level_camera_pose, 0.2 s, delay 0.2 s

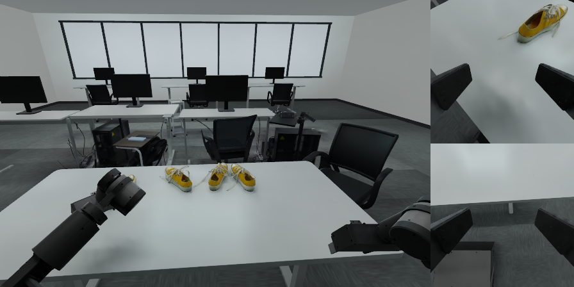R 384 503 434, 0 87 50, 100 0 0, 86. L -408 496 576, -48 75 46, 69 0 72, 86. Base. Head 0 23. Camera 629, 0 38 93, 100 0 0
R596626358500587550600500500086 L398624394452575546569500572086 B500500500 E500500

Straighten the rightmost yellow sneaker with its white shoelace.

L398624394452574546569500572086 B518490482
